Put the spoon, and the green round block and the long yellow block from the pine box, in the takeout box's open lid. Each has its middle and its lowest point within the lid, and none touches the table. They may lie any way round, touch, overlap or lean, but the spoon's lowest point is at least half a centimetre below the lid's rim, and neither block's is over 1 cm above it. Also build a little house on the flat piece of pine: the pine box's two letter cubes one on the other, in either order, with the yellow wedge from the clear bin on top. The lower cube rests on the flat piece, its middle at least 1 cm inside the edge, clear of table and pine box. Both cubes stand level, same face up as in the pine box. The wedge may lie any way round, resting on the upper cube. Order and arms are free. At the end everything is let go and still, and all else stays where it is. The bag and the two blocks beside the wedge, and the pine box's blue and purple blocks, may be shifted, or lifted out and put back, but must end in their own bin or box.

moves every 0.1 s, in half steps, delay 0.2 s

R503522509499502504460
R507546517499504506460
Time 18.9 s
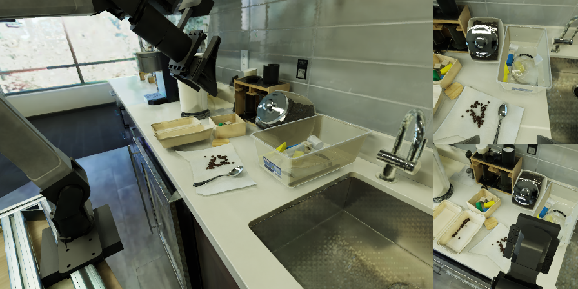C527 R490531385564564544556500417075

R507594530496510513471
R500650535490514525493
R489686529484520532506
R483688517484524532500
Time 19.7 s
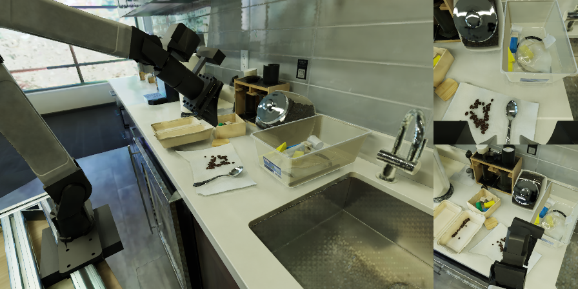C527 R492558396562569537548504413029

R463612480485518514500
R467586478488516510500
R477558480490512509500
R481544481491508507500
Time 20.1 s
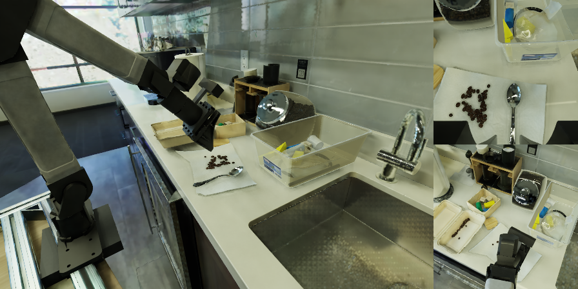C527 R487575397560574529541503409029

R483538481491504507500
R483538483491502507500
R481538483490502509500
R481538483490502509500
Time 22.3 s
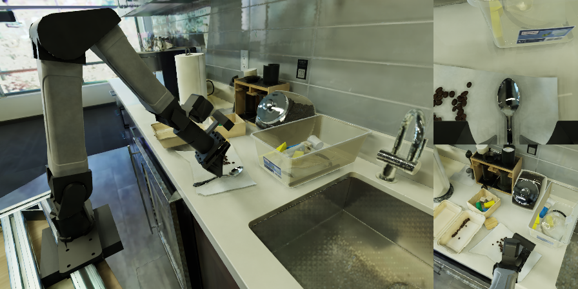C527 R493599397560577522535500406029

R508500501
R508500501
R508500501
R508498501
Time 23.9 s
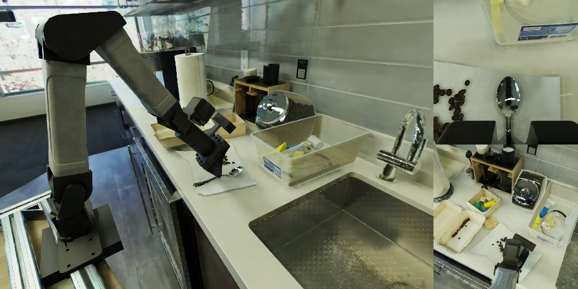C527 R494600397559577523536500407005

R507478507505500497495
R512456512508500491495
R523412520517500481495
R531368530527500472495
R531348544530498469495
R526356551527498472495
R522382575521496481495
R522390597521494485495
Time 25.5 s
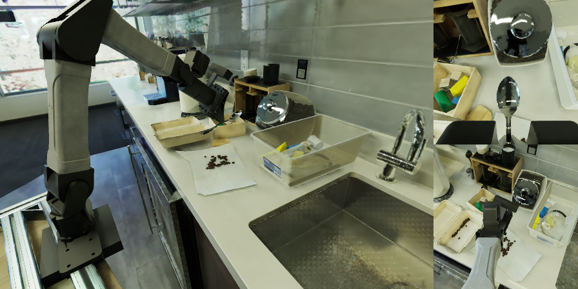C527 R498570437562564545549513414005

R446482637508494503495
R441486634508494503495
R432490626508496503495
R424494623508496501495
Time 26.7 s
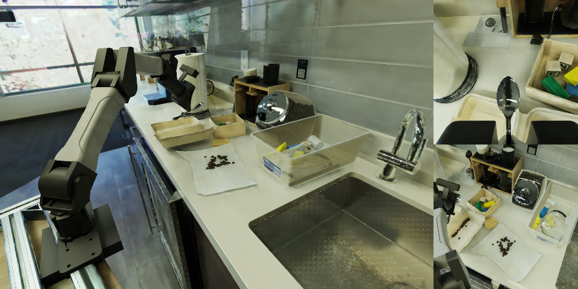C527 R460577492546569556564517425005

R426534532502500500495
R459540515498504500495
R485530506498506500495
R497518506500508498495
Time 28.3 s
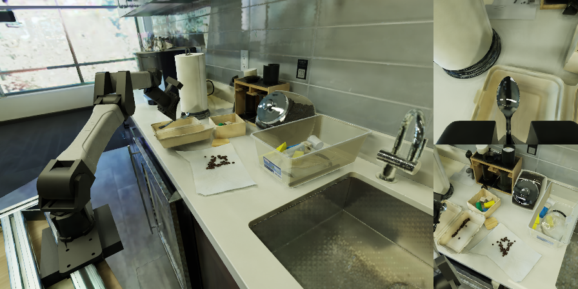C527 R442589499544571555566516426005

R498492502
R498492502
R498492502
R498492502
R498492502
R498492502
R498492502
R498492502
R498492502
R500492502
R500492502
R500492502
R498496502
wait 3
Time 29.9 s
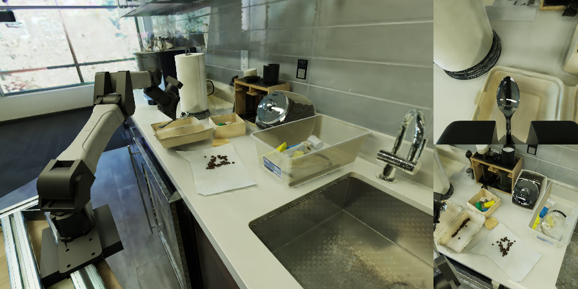C527 R443588500544571555565517426005

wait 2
R496510497498500502495
R494522497
R491538494494500501495
R490556490489500502495
R492562488489500502495
R496566489489500502495
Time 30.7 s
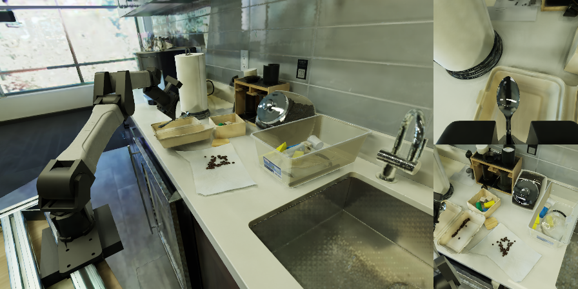C527 R442588500544571555566516427005

R500570488489500502495
R500574486488502502495
R501574484486502502495
R501572484486502502495
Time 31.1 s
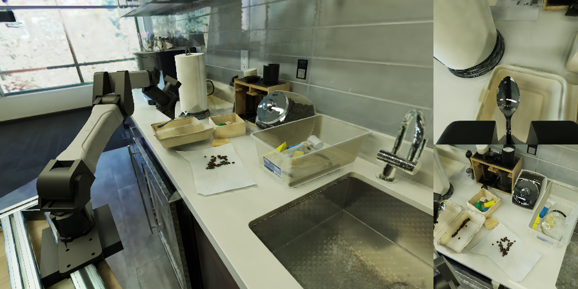C527 R441588500544570556566517427005

R500570488489500502495
R502568490490502500495
R500570486488502502495
R501560484488500502495
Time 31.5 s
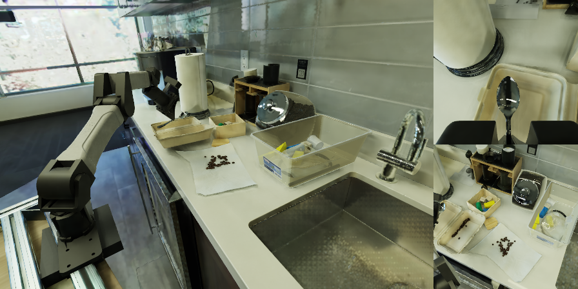C527 R441589500544571555566516427005

R502542490492500501495
R503518496
R502506498
R502504498
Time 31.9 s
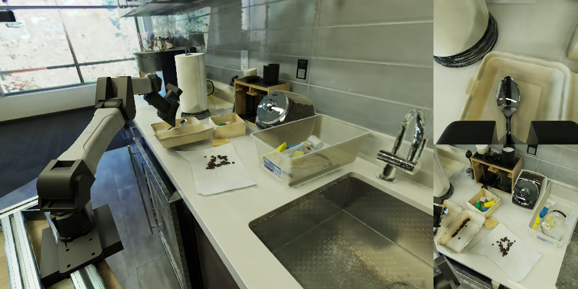C527 R441596498544574551566513426005

R502504498
R502504498
R500504498
R500504498
R502504498
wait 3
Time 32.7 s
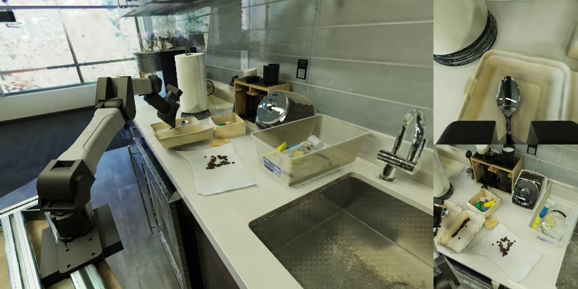C527 R441597498543574551566512426005

hold
R500498502502500500519
R500498502502500500519
R498496498500500500516
R500484502
R499482504
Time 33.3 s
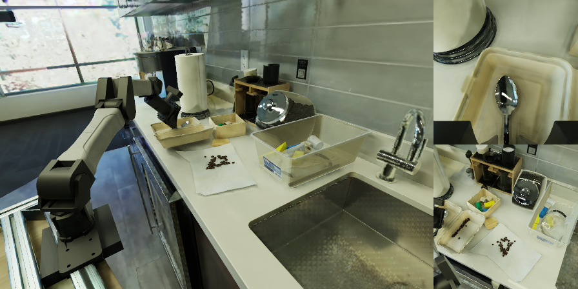C527 R441599497543575551566512426025

R499482504
R499482504
R501462508506500499500
R502444512510500500500
R507400517518500499500
R510358524525500498500
R529342519525496496540
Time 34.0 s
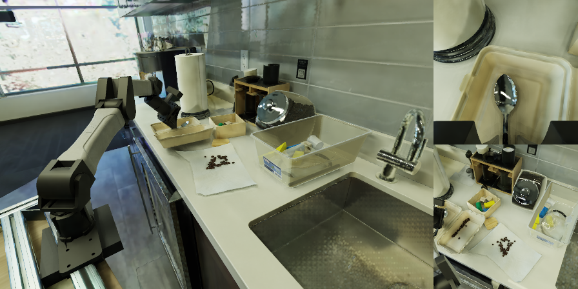C527 R441599497543575550566512426024

R544348514524492492540
R582384498512484488531
R613426479499480484509
R632462463489476480500
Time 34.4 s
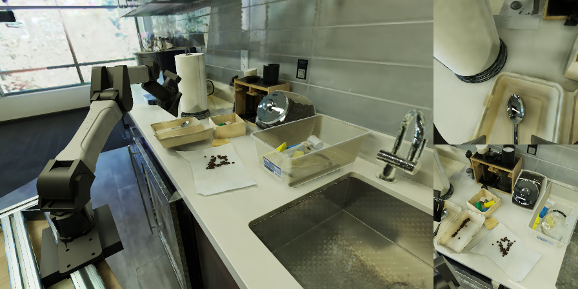C527 R443579500543567560568519429063

R633480456486472477500
R622476450486468475500
R612462452488466474500
R606446451491464472500
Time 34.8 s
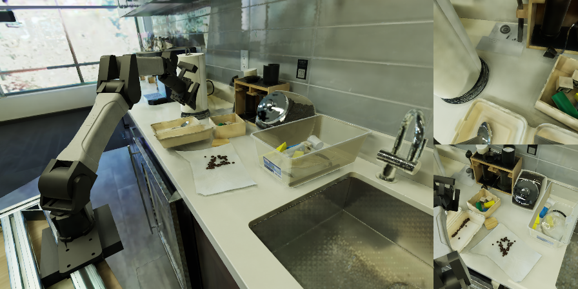C527 R465574495545565561574511434068

R606440449493464470500
R609444441491464470500
R610448437489464468500
R597464439489466470500
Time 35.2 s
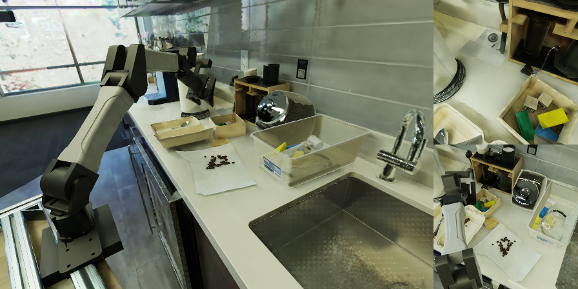C527 R484569487544563564583498444068

R585476443489468472500
R549508462489476482500
R521532481489482492500
R501534494490486498500
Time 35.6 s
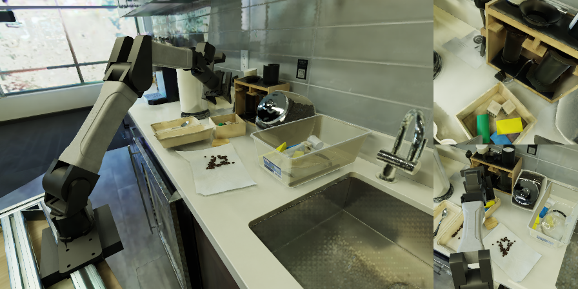C527 R501566477544561566588484455068

R496532499492490501500
R496530501494494501500
R496530499494496501500
R496530499494496501500
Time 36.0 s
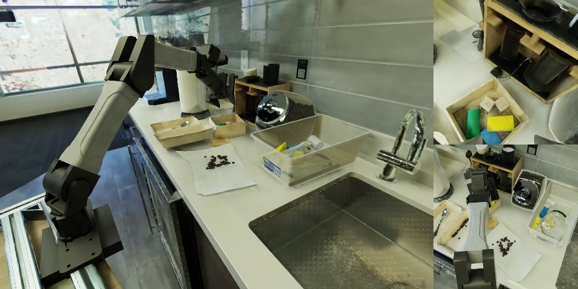C527 R504568475542562566590481460068

R498530500494496501500
R498530500496496501500
R498530500495496503500
R496530499495498503500
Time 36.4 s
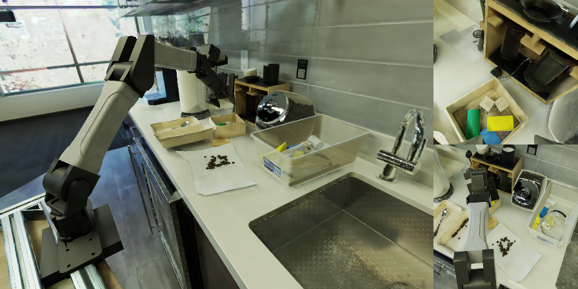C527 R504568475542562566590481461068

R496528499
R498524498
R500518498
R500508498
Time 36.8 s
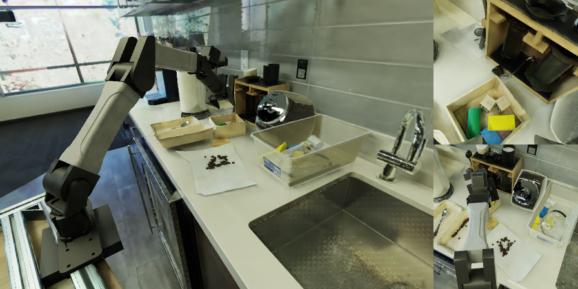C527 R503570475541563566590481462068

hold
hold
hold
hold
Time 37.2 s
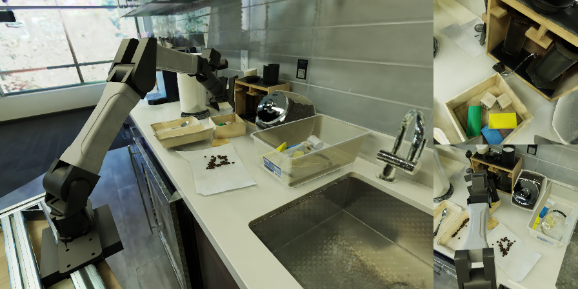C527 R503572475541564565591481462068

R509500520509496495491
R518504539516494491491
R519528544513492492508
R516556535505492497512
R512562526498494502500
R510546522498496502500
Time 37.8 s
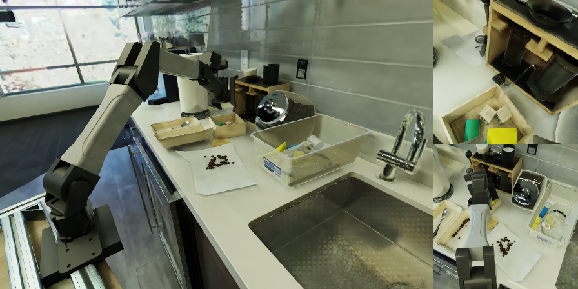C527 R505574480541558571591480463068

R511508520
R511484518505500497500
R511470516507500495500
R510468514507500495500
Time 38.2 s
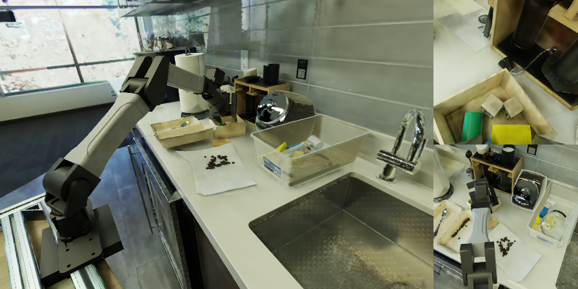C527 R505588481538562569592481466069

R508472512507500497500
R508472512505500497500
R508472512505500497500
R508472512507500497500
R507478507
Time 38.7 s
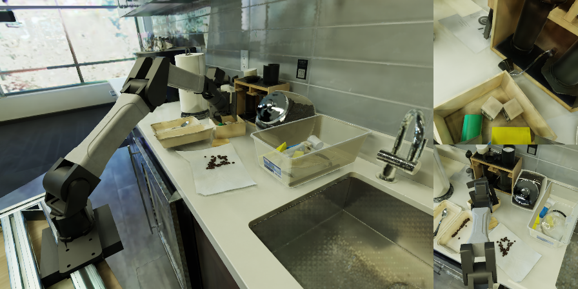C527 R506587482538562569592481466069

R504488503
R504488503
R506488503
R506490503
R504494501
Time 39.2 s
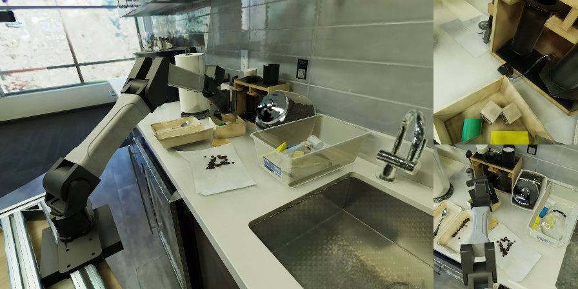C527 R506585483538560570592481466069

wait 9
R498504498
hold
R498504498
R498504498
R502506502498502500500
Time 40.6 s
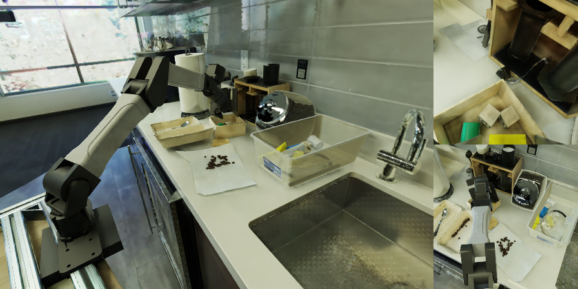C527 R507584483538559571592481466069

R507508507
R512516512496504499500
R517522517496504499500
R514530513496504499500
R511534508496504499500
R506534501494504501500
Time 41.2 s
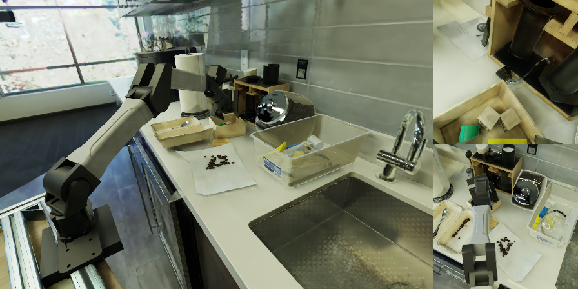C527 R508586485538560570592481466069

R506532499494504501500
R506522499
R506514501
R506506501
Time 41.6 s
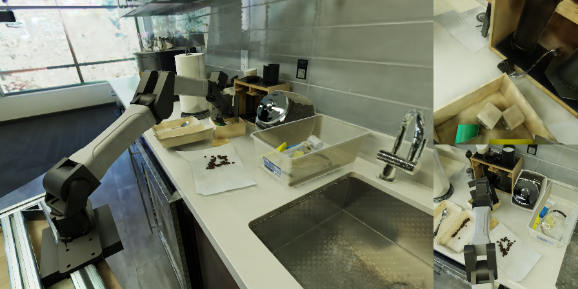C527 R508592485537563568593482467069

R506502501
R506502501
R506502501
R506502501
R506502501
hold
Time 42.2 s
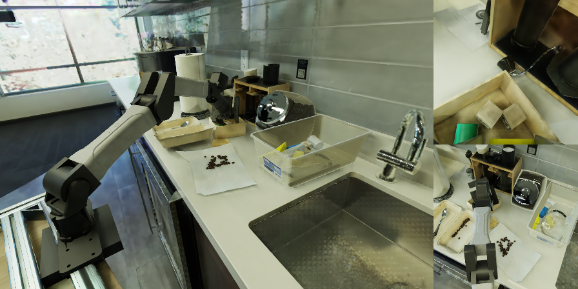C527 R508593485537564568592482467069

hold
hold
hold
hold
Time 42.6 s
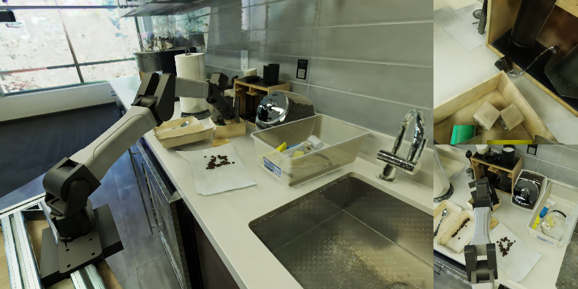C527 R509593485539563567592481465069

hold
R498500502500500500483
R498500502500498500483
R496500501500498500495
R496500501
hold
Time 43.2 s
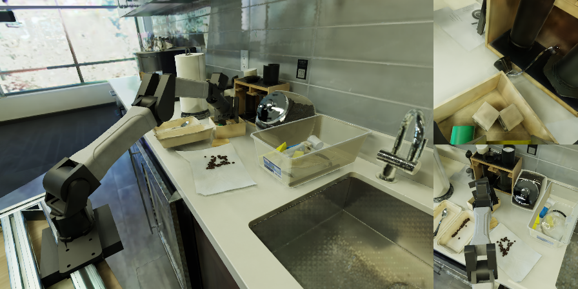C527 R509593485539563567592481465057

R498502500500498500506
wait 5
R498502498
R497502495
R498500498
